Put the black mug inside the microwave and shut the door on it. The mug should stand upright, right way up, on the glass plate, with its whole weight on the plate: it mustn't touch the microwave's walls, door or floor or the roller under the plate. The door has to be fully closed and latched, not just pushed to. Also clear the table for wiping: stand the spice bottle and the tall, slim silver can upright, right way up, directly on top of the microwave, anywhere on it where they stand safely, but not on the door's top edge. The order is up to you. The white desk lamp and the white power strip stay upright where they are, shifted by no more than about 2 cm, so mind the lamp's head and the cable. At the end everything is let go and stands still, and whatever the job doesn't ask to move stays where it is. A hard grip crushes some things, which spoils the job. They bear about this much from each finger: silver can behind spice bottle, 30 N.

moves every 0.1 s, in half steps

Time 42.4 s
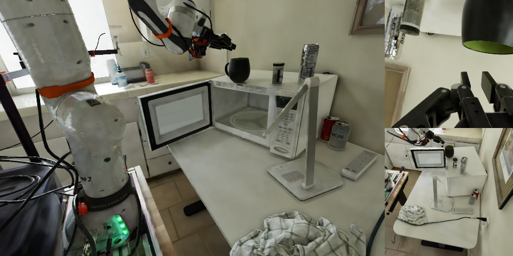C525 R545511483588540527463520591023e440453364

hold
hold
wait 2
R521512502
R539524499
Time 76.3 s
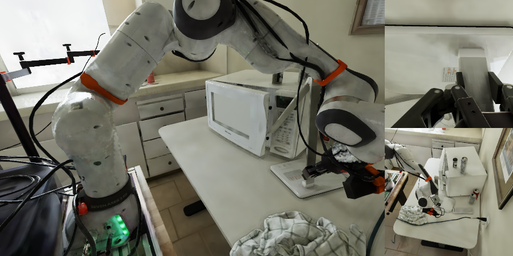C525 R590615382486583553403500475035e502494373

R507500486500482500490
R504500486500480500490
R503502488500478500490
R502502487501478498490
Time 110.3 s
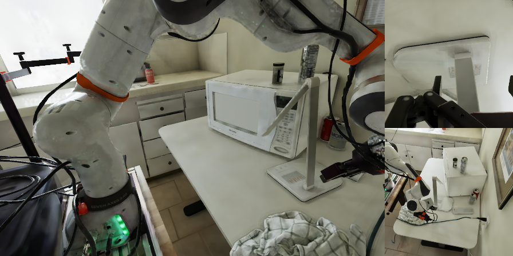C525 R593599360490585552402499482082e499484354

R422384465503532499506
R427406476503528499500
R442442493501518498500
R456472504500512500500
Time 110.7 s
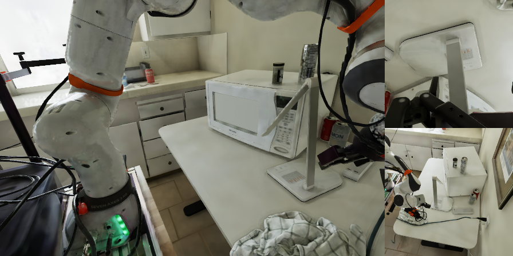C525 R585583353498583555400499497088e487472352

R469494511498506499500
R478504512
R482504509
R484500509
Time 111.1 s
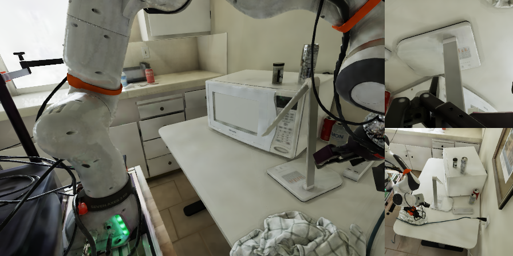C525 R584583354498583555400499498088e485470352

R487496506
R489494505
R493494500
R497496498
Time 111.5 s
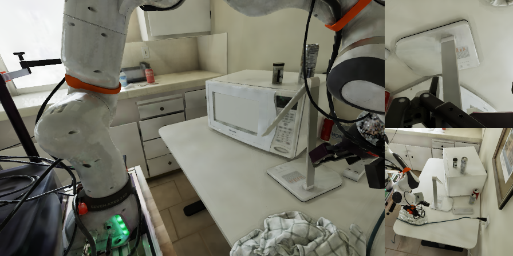C525 R582582355499584555400500499088e483469352

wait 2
R504504501
R504504501
R504504501
R504504501
R504504501
R504504501
R504504501
R504504501
R504504501
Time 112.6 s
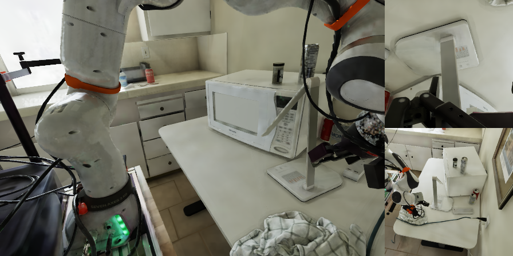C525 R581582355499584555400500499088e483468352

R504502501
R506502499
R506500499
R504500501
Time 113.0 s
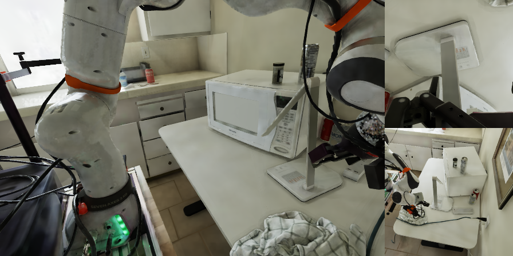C525 R582583355499584554400500499088e483469352

hold
hold
hold
hold
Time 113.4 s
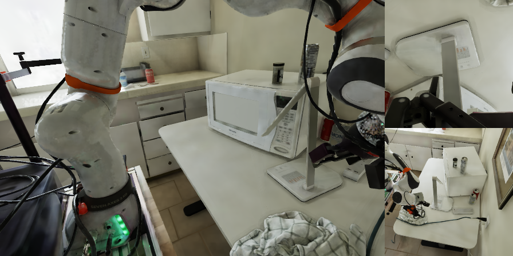C525 R582583355499584554400500499088e483469352

hold
hold
hold
hold
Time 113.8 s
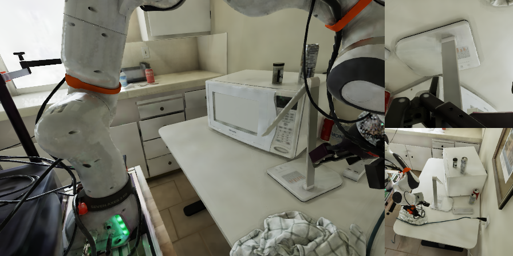C525 R582583355499584555400500499088e483469352

hold
hold
hold
hold
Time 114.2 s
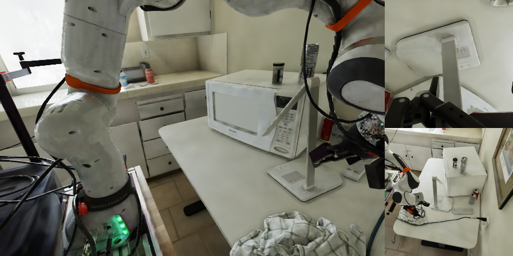C525 R582583355499584555400500499088e483469352

hold
hold
hold
hold
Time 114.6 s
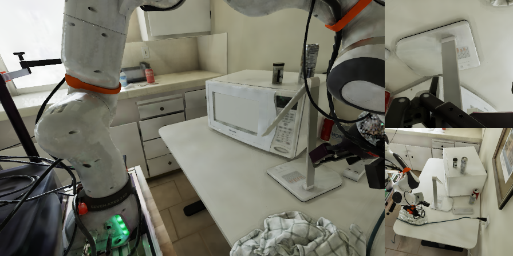C525 R582583355499584555400500499088e483469352

done
